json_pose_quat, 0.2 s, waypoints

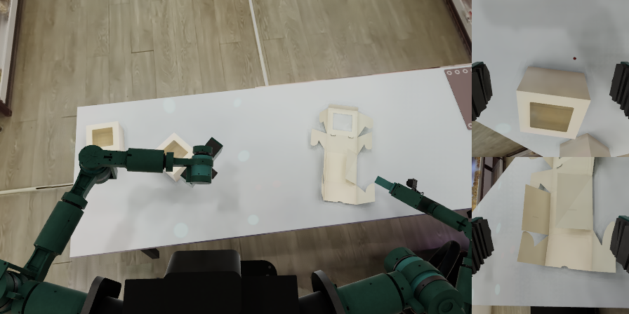R 354 -548 182, 66 47 -59, -5 -75 -66, 80. L 425 62 170, 19 9 -98, -78 62 -10, 80. Camera -43 -43 1385, 39 -1 -92, -2 -100 0
{"right": {"position": [0.354, -0.548, 0.182], "rotation": [0.323, -0.878, 0.148, -0.320], "gripper": 0.080}, "left": {"position": [0.425, 0.062, 0.170], "rotation": [0.108, -0.434, 0.894, -0.001], "gripper": 0.080}}

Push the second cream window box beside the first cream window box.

{"right": {"position": [0.350, -0.553, 0.182], "rotation": [0.327, -0.876, 0.159, -0.318]}, "left": {"position": [0.424, 0.059, 0.170], "rotation": [0.108, -0.433, 0.895, -0.001]}}
